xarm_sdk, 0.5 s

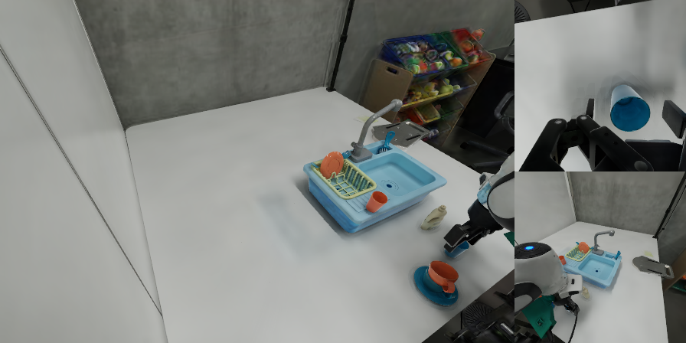R 359 -141 43, -1 0 -100, 19 98 0, 78. Camera 285 537 640, 66 -36 -66, -47 -88 2
arm.set_servo_cartesian([359.4, -140.6, 43.1, 179.9, -0.5, 169.2])
arm.set_gripper_position(753)

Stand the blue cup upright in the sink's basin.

arm.set_servo_cartesian([361.3, -141.1, 43.5, 179.9, -0.4, 169.4])
arm.set_gripper_position(132)
